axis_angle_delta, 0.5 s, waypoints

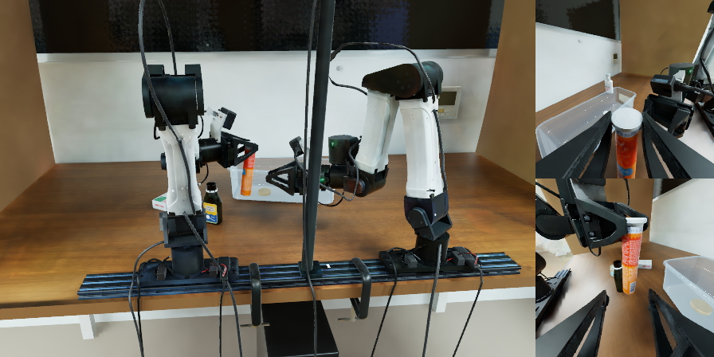R 241 63 131, 30 95 -10, 95 -31 -10, 50. L 270 115 209, 41 -91 -3, -91 -41 0, 33. Camera -704 150 511, 92 -8 -37, -8 -100 0

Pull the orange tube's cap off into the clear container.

right position: 0.0 0.0 0.0; rotation: -0.19 -0.64 -0.74 0.1; gripper: 5.1
left position: -0.6 -0.4 0.4; rotation: -0.08 -0.28 -0.96 2.3; gripper: 0.0
